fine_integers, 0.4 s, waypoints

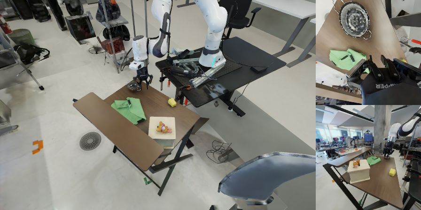R 589 36 90, 7 24 -97, -96 27 0, 39. Camera 892 842 895, -30 -58 -76, -89 46 0
58875,3590,8987,-17701,23417,2193,3949

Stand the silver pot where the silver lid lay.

58980,-7996,9508,-20203,24138,51,3995
